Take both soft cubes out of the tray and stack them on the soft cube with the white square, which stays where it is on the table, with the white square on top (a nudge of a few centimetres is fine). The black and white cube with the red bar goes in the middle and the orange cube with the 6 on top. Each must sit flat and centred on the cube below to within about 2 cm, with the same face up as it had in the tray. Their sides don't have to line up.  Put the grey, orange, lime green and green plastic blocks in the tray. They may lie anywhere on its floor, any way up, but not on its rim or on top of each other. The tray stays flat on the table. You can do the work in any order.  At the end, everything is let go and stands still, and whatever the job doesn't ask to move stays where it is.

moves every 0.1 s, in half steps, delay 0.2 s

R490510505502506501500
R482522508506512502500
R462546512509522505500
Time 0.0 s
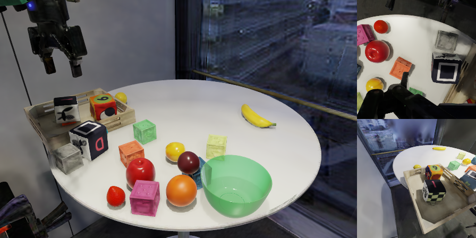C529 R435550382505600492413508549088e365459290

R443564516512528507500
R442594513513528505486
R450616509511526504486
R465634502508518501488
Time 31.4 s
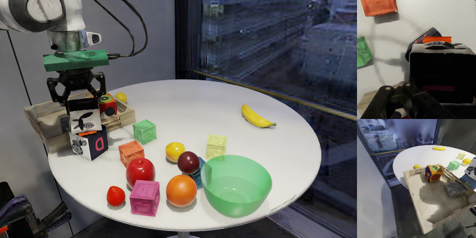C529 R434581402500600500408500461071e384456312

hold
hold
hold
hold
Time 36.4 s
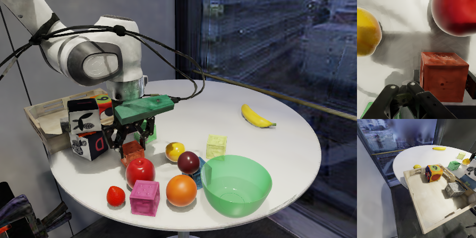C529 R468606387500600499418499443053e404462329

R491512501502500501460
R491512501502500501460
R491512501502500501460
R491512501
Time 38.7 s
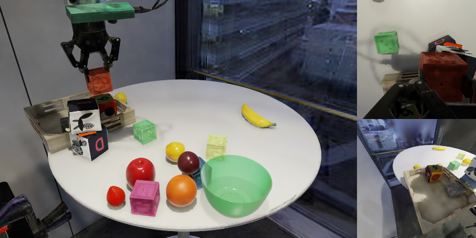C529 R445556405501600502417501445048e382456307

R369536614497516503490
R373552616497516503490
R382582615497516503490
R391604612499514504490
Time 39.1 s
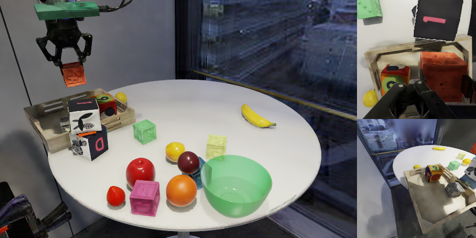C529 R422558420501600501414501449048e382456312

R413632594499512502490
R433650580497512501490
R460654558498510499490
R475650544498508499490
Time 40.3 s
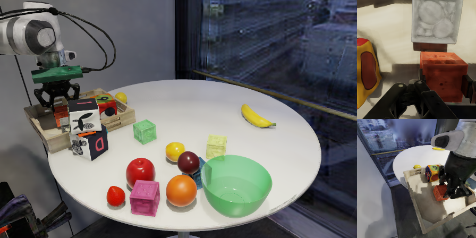C529 R400603439498600500411498454048e393466344

R503508499
R503508499
R503508499
R501508498
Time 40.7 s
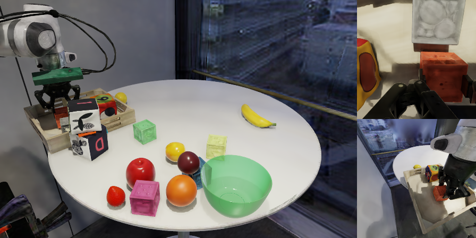C529 R400603439498600500411499454048e393467345

R500506500
hold
hold
hold
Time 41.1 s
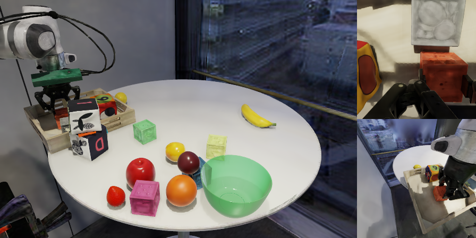C529 R400604439499600500411500455048e393467345

hold
R500498500500500500526
R500498500500500500526
R500498500500500500526
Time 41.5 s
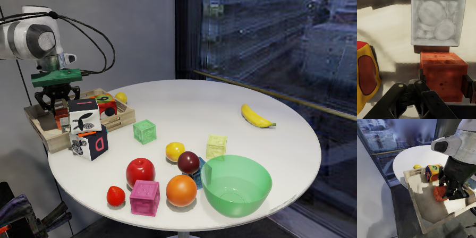C529 R400604439499600500410500455048e393467345

R500498500500500500520
R502474494500500500511
R504452489
R524404481500498500500
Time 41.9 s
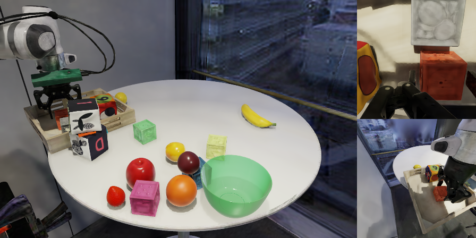C529 R400604439500600500410500455073e393467345

R543364471497496501500
R574342459497492503500
R600336453497488503500
R625358448497482503500
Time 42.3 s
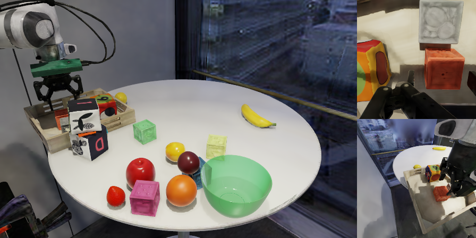C529 R405591438501600501411502455075e391463337

R639384444496480505500
R650420444495478507500
R656444446495476509500
R662470452497476509500
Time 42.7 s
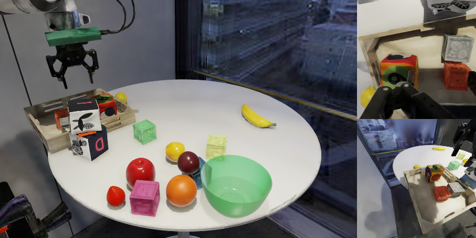C529 R428571431503600502414504449075e390459327

R666484460497476509500
R660508464497476509500
R654526469497476509500
R622558480497478509500
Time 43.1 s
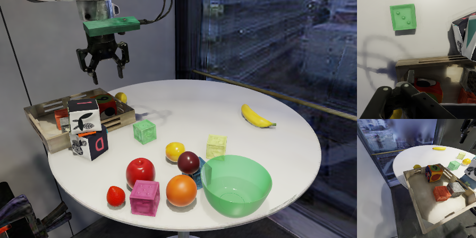C529 R451567423504600501418504443075e393459325

R595580490498482510500
R559608502499486508500
R535628510502490507500
R511616510502492507500
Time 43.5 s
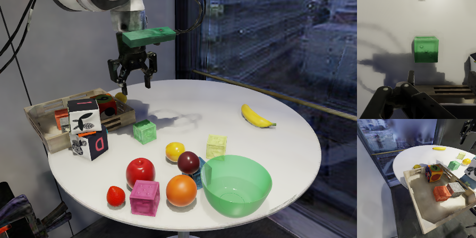C529 R472577417502600499423501436075e402463332

R501596504502492507500
R496558501502494505500
R496524501503494503500
R497504501505494504500
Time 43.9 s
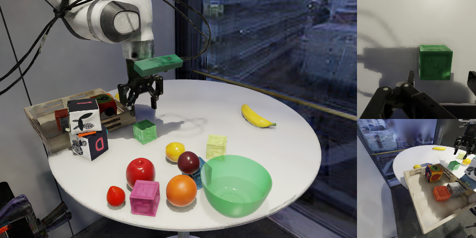C529 R473593418501600498424499435075e408467338

R498496499505494504500
R496496499503496503500
R496496499503496503500
R496496499503496503500
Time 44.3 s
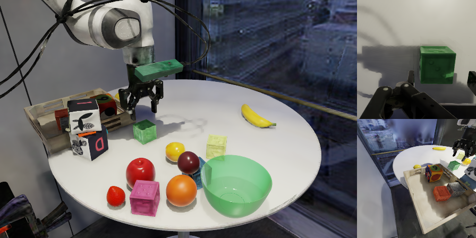C529 R473594418501600498424500435075e409468339

R494496500
R494496500
R494498498
R496500499
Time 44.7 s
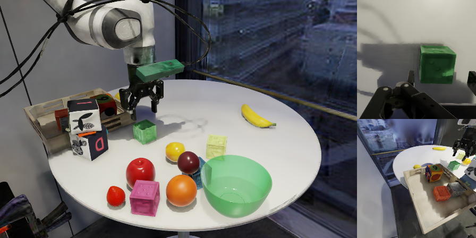C529 R473593418500600500425500433075e409468338

hold
hold
hold
hold
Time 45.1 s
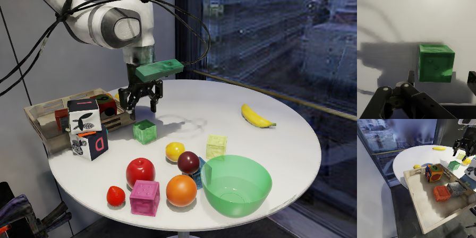C529 R473593418499600500426499433075e409468338

hold
R501524504
R499548508500504500500
R500568506
R502582507
R502572507
R502558507
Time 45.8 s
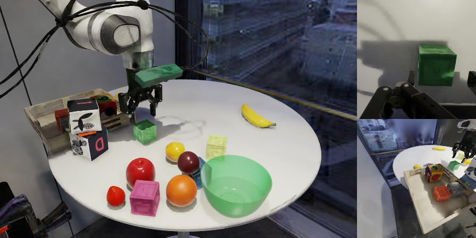C529 R472599418500600500426500433075e410469339

R502538507
R502522505
R502514505500504500460
R501510504500504500460
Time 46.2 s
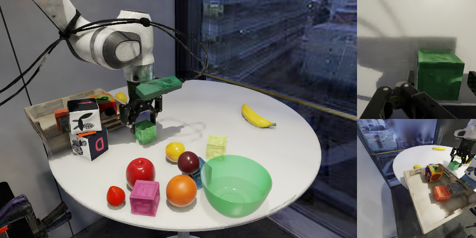C529 R472606418499600500426500433075e413471342

R501510504500504500460
R501510504498504499460
R501510503497502501460
R499512502497502501460
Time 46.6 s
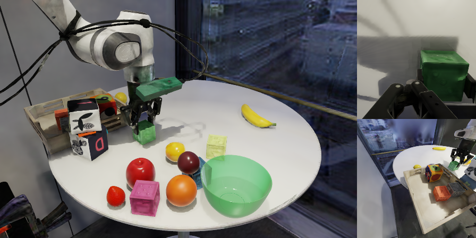C529 R472606418499600501425500433048e413471342

R499512502497502501460
R499510502497502501460
R499510502
R499510502
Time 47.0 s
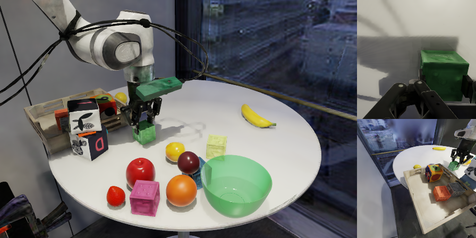C529 R472606418499600501425500434048e413471342

R496488499
R494466494
R487420500
R479374505497502501490
R461344526498504499490
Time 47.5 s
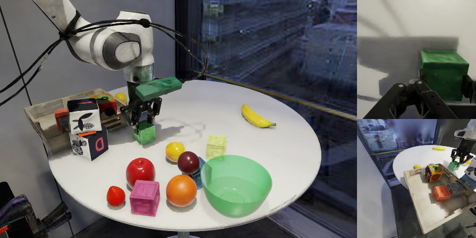C529 R472605418499600500425499434048e411470341

R443332541501508498490
R410360567499510497490
R386392586498512499490
R370432600497514501490
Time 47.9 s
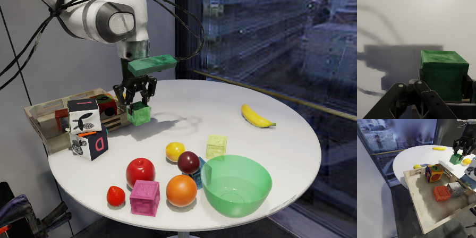C529 R467588423499600501423500437048e407466337

R367458607496516501490
R371474609496516499490
R378484613496516499490
R382488615494516498490
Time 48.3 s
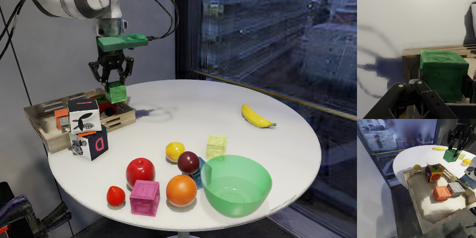C529 R443578440498600502418499443048e400465339

R384490615494516498490
R395490613495516496490
R405490608495514496490
R432498588495510496490
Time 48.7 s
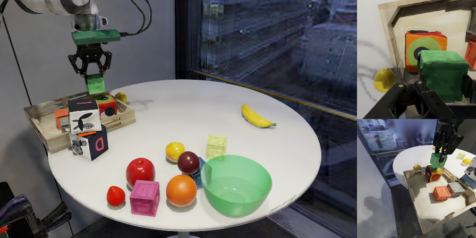C529 R424578455498600502414499450048e398468345

R453508570497508497490
R481530546498506495490
R498548529496504494490
R508576520498500495490
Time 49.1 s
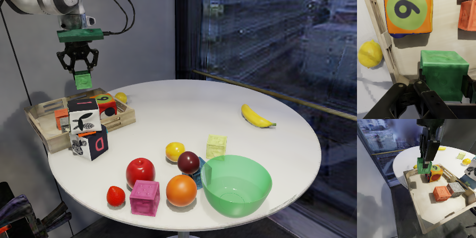C529 R411580467497600501411498455048e397474354

R511596517
R512594515
R511584510500498494490
R512558507500500494490
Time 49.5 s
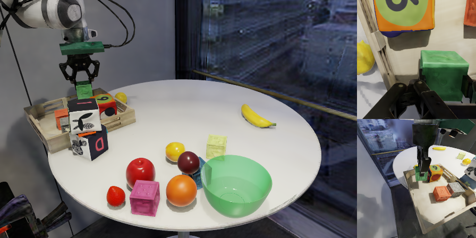C529 R410592469496600499410497456048e398478360

R511538506503498492490
R511518504503498492490
R511508500503498492490
R510500497503498492490
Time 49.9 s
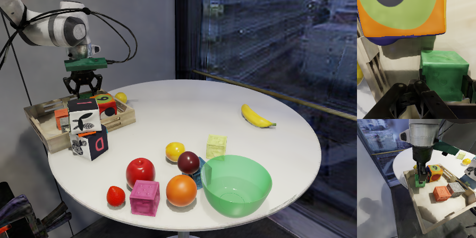C529 R410604469496600499410496456048e400483364

R510496497503498492490
R510496497503498492490
R510496497503498492490
R510496497503498492490
R510496497503498492490
R510496497503498492490
R510496497503498492490
R510496497503498492526
R510494497503498492526
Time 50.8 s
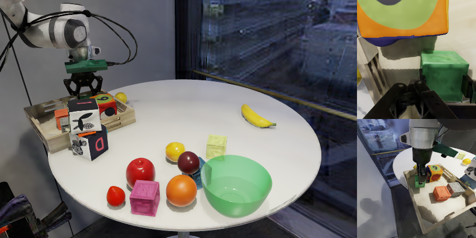C529 R410605469496600499410496456048e400484364

R510494497503498492526
R510494497501498492520
R507468492501498492511
R502444488
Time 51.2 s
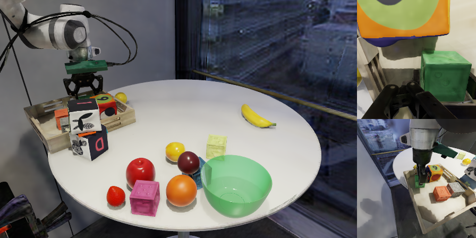C529 R410606469497600500410497456072e400483364

R509400482
R518366475499502497500
R544360456496508499500
R564368440495512502500
